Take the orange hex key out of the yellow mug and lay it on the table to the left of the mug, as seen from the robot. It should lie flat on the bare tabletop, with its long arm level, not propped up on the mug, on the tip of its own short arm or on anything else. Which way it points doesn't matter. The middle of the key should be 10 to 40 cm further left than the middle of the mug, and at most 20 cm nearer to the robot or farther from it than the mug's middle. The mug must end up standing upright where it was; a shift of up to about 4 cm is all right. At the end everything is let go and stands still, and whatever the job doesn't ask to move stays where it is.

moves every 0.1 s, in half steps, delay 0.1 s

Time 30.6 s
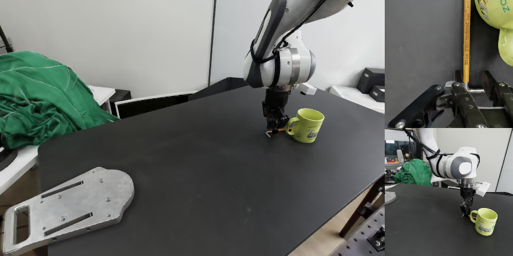C534 R578613419512599504525500403025e565471331

R506512506501498499480
R503508503501498499490
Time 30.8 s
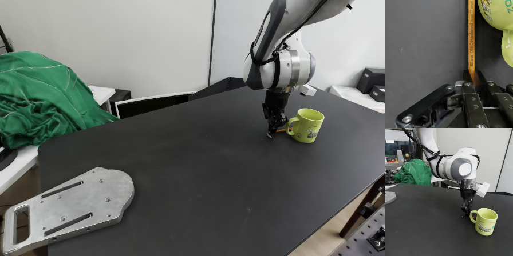C534 R579614420513599505526501404007e565471331

R501506501500500500493
R501506501500500500493
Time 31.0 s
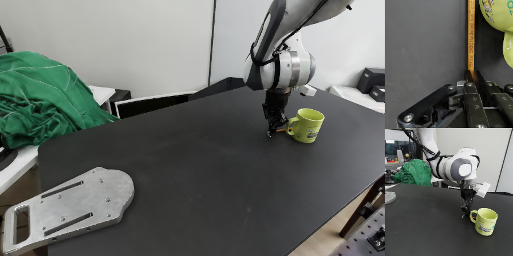C534 R579614420513599505527502404007e565472331

R500506500500500500493
R500506500
R500506500
R500506500
R500506500
R499500499
R497494500
R493480501
R490466501
R486456503
R484446501
